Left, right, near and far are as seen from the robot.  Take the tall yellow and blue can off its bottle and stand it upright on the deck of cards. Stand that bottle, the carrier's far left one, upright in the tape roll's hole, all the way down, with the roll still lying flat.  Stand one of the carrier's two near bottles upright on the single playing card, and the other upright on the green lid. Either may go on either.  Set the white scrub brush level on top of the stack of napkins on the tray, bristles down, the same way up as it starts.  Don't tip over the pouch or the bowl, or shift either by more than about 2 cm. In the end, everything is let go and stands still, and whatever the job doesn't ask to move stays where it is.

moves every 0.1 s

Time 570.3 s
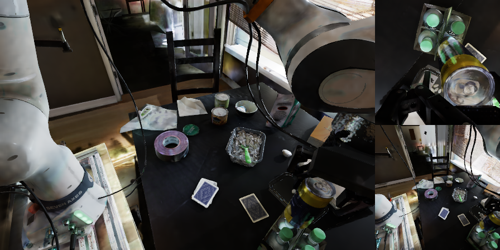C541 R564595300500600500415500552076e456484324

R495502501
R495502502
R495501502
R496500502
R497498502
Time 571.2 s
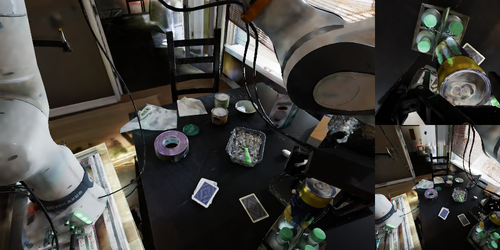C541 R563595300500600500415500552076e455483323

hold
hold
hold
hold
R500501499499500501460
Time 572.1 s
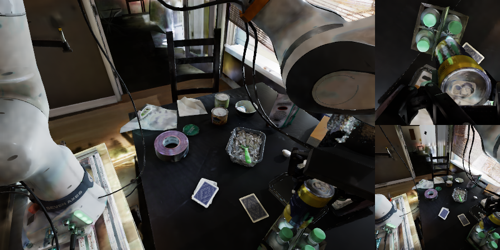C541 R563595301500600501415500552058e454483323

R491474506499500501460
R479477514499500501460
R467481522
R462487524
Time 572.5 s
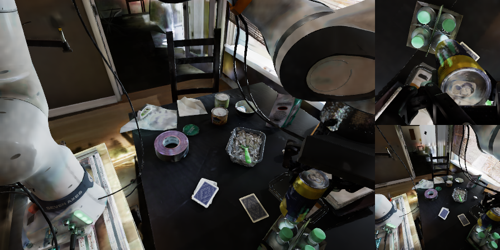C541 R559592305499600499414500550058e450481322

R457496525
R458502525
R460506524500503498490
R460509525500503497490
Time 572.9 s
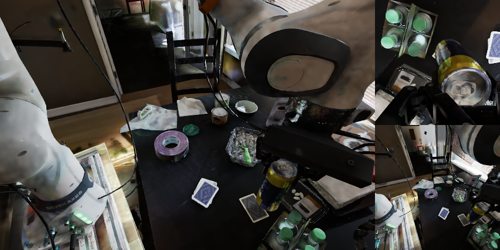C541 R548595312497600499414498551058e442477320

R461510526501502497490
R461510527501502497490
R472504519501502497490
R473503518501503497490
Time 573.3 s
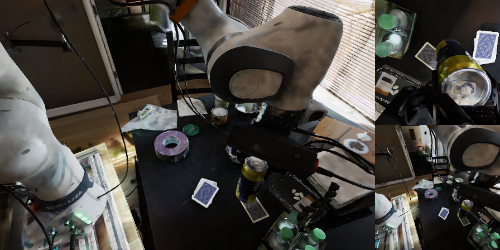C541 R537601320497600499413498550058e436475317

R472504519501503497490
R468507522500503497490
R476503517500503498490
R475506518500503498490
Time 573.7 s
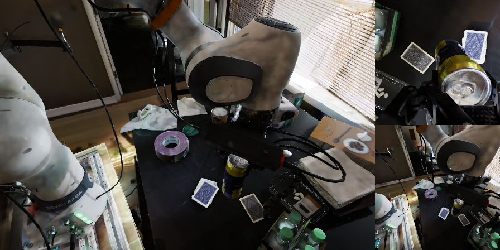C541 R528605326497600499413498550058e431474315

R475508518501503497490
R473511519500503497490
R471516521500503497490
R471520521500503497490
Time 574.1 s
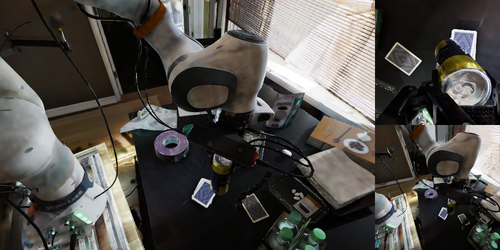C541 R519611332498600499414498550058e429474315

R476519519501503498490
R481523515501503498490
R487523511501503498490
R491524509500503498490
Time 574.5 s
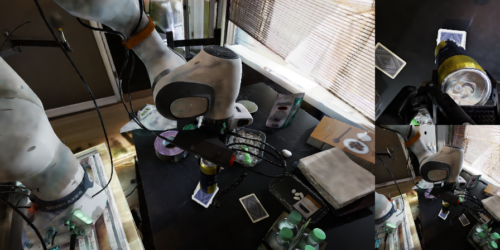C541 R512619336498600500413499549058e430474316

R496519507500504499490
R501518505500504499490
R504516504501504499490
R506514503501503499490
